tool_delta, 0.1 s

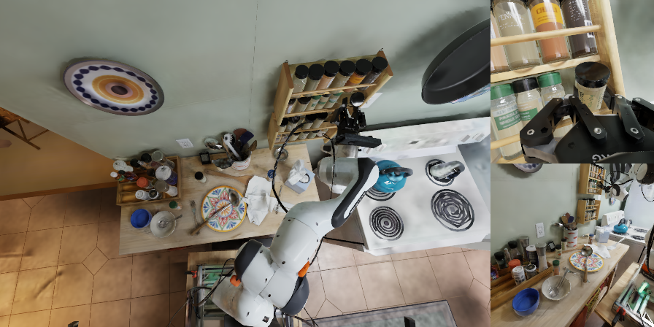R 399 643 444, 12 -28 95, 98 21 -6, 44. Camera 1206, 0 96 30, 100 0 0

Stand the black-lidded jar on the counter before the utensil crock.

R555498473499501496460
